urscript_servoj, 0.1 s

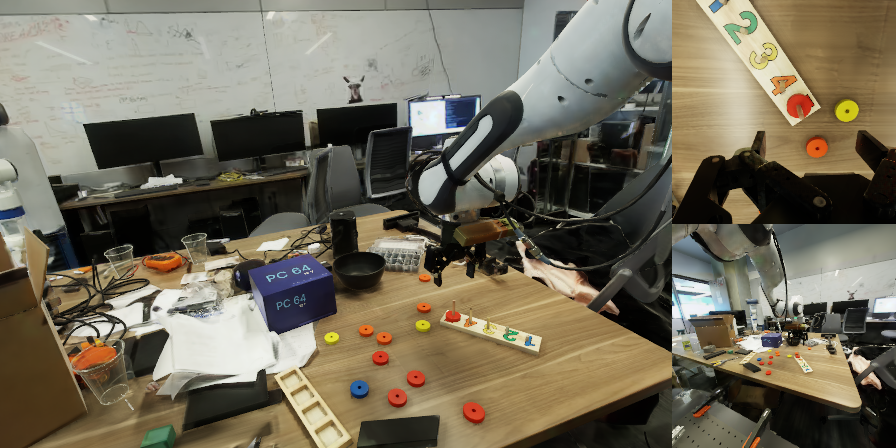R joints -2 43 -2 -90 1 135 -7, 709 -34 119, 2 1 -100, -5 100 1, 83. Camera 90 385 538, 92 -21 -33, -25 -96 -9
servoj([-0.0285, 0.7514, -0.0282, -1.5710, 0.0233, 2.3522, -0.1196])
rq_move(0)

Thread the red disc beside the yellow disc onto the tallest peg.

servoj([-0.0251, 0.7217, -0.0312, -1.6037, 0.0176, 2.3292, -0.1150])
